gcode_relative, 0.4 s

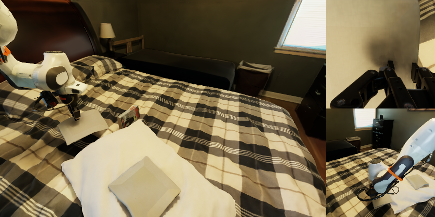R 541 304 105, 1 4 -100, 31 95 4, 28. Camera 176 -396 605, 75 38 -54, 47 -88 4

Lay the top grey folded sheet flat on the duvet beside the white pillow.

G91 G1 X4.7 Y24.0 Z-52.9 A-0.1 B0.2 C-0.1 S0.2
